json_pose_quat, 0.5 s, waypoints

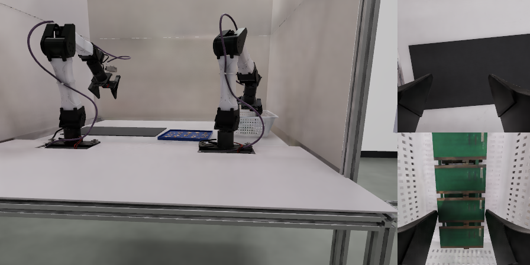R 331 -423 71, 61 0 -80, -2 -100 -2, 79. L 350 319 187, 69 -7 -72, -10 -99 0, 95. Camera -890 -273 226, 98 8 -18, 8 -100 0
{"right": {"position": [0.331, -0.423, 0.071], "rotation": [0.004, -0.948, 0.013, -0.319], "gripper": 0.079}, "left": {"position": [0.350, 0.319, 0.187], "rotation": [0.019, 0.927, -0.048, 0.371], "gripper": 0.095}}

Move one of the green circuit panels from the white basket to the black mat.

{"right": {"position": [0.336, -0.424, 0.080], "rotation": [0.003, -0.943, 0.013, -0.332], "gripper": 0.073}}
